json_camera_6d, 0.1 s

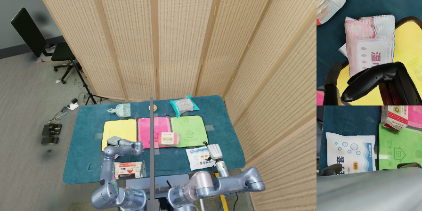R 345 329 1225, -46 25 85, -10 -97 23, 104, tips -13 66 140, -17 158 142, -28 81 97, -43 83 85, -57 80 72. L -336 324 1335, 1 56 83, -83 -45 32, 103, tips 14 63 142, 19 156 142, 37 80 103, 46 81 82, 59 86 68. Camera 1328, -2 -57 -82
{"right": {"position": [0.345, 0.329, 1.225], "rotation": [-0.882, -0.023, -0.471, -0.098, -0.968, 0.230], "gripper": 0.104, "thumb": [-0.013, 0.066, 0.140], "index": [-0.017, 0.158, 0.142], "middle": [-0.028, 0.081, 0.097], "ring": [-0.043, 0.083, 0.085], "little": [-0.057, 0.080, 0.072]}, "left": {"position": [-0.336, 0.324, 1.335], "rotation": [-0.552, 0.691, -0.467, -0.834, -0.453, 0.315], "gripper": 0.103, "thumb": [0.014, 0.063, 0.142], "index": [0.019, 0.156, 0.142], "middle": [0.037, 0.080, 0.103], "ring": [0.046, 0.081, 0.082], "little": [0.059, 0.086, 0.068]}}

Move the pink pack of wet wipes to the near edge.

{"right": {"position": [0.345, 0.329, 1.225], "rotation": [-0.882, -0.023, -0.471, -0.098, -0.968, 0.230], "gripper": 0.104, "thumb": [-0.013, 0.066, 0.140], "index": [-0.017, 0.158, 0.142], "middle": [-0.028, 0.081, 0.097], "ring": [-0.043, 0.083, 0.085], "little": [-0.057, 0.080, 0.072]}, "left": {"position": [-0.335, 0.326, 1.337], "rotation": [-0.553, 0.690, -0.468, -0.833, -0.452, 0.319], "gripper": 0.103, "thumb": [0.014, 0.063, 0.142], "index": [0.019, 0.156, 0.142], "middle": [0.037, 0.080, 0.103], "ring": [0.046, 0.081, 0.082], "little": [0.059, 0.086, 0.068]}}
